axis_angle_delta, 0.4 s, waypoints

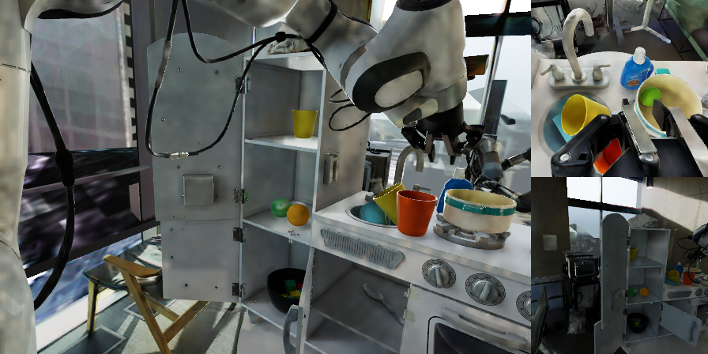R 654 -369 617, 71 -16 -69, -21 -98 1, 36. Camera -79 -350 712, 86 46 -23, 48 -88 4

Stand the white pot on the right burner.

position: -0.2 -1.4 -2.9; rotation: 0.36 0.76 -0.53 3.9; gripper: 3.6
